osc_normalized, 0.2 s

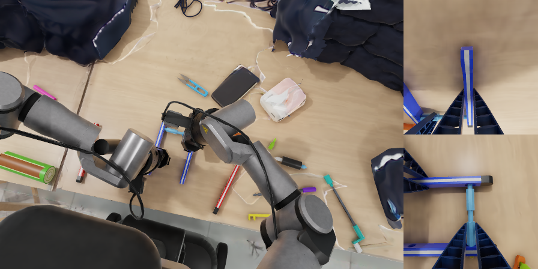R 373 -21 18, 0 42 -91, 100 0 0, 13. L 296 59 17, 20 -1 -98, 0 100 -1, 12. Camera 189 -120 911, 21 6 -98, 26 -97 0

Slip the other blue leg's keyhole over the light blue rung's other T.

[0.000, 0.000, 0.000, 0.000, 0.000, 0.000, 1.00, 0.000, -0.017, 0.004, 0.000, 0.000, 0.000, 1.00]
